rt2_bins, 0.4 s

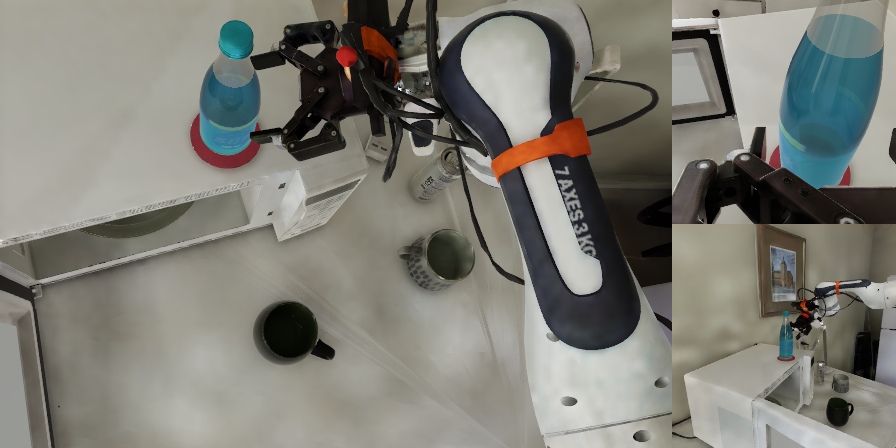R 745 143 413, 2 86 -52, 100 -1 1, 88. Camera 454 196 982, 24 -23 -94, -6 -97 23

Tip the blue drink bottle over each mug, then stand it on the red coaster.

0 128 97 146 129 128 129 0
